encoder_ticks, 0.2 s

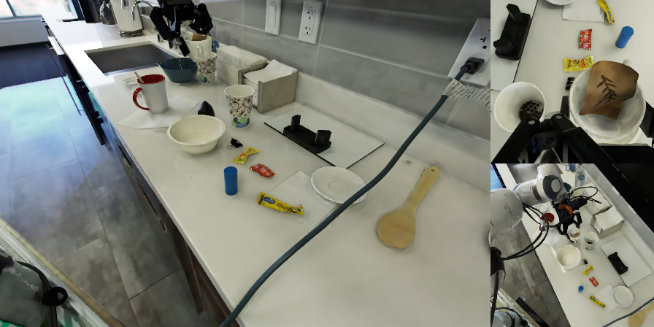R joints 5 11 11 -107 -34 96 -51, 539 5 242, -13 -59 -80, -98 20 2, 61. Camera 80 -399 393, 66 40 -64, 51 -86 0
2108,2170,2170,827,1661,3141,1468,61

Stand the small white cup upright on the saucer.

2080,2126,2149,775,1636,3179,1431,21
